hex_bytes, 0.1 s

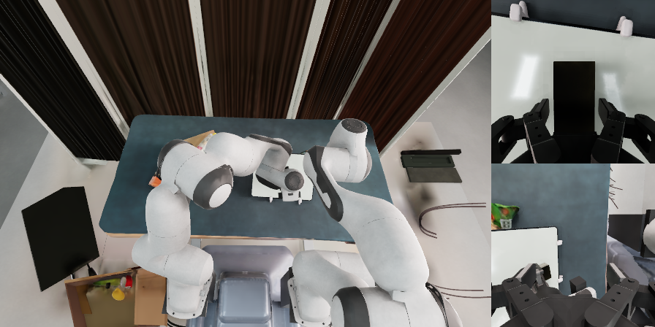R 311 899 472, -1 100 -2, -7 -2 -100, 85. L 201 1091 588, 6 87 50, -100 9 -4, 62. Camera 1205, 1 85 52, 100 -2 0

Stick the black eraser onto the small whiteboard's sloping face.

80080080080080080000180D8097CE8008008003E4
